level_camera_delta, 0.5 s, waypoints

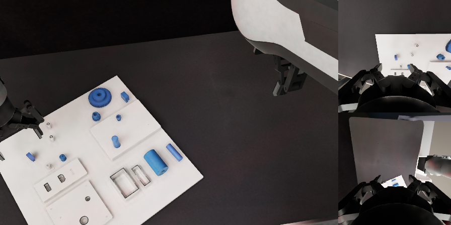R 173 482 381, 1 100 2, 23 2 -97, 85. L -343 715 350, 11 98 -15, 80 0 59, 85. Camera 797, 0 85 52, 100 0 0

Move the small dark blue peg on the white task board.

L500503501500500500500
